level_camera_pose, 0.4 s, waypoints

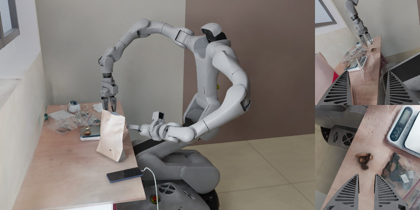R -304 778 1976, 3 100 -5, -80 -1 -60, 45. L -106 716 1580, -54 32 78, 81 46 37, 103. Base. Camera 834, 0 34 94, 100 0 0
R424694744503600495420499440045 L473679645446532578581546537103 B500500500

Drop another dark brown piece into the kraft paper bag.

R424695745503600495421499439046 L473679645446532578581546537104
